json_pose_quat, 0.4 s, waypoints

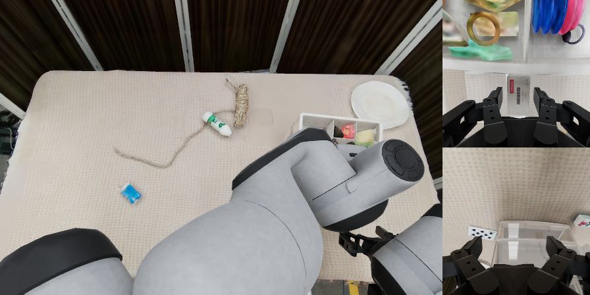R 325 -340 146, 53 5 -84, -9 100 0, 85. L 390 -245 151, 0 0 -100, -1 -100 0, 43. Camera 234 18 853, 37 2 -93, 9 -100 2
{"right": {"position": [0.325, -0.340, 0.146], "rotation": [0.278, -0.042, 0.960, 0.013], "gripper": 0.085}, "left": {"position": [0.390, -0.245, 0.151], "rotation": [0.001, -1.000, 0.003, 0.002], "gripper": 0.043}}

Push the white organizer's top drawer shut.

{"right": {"position": [0.328, -0.336, 0.150], "rotation": [0.285, -0.048, 0.957, 0.012]}, "left": {"position": [0.390, -0.246, 0.151], "rotation": [0.000, -1.000, 0.008, 0.000]}}
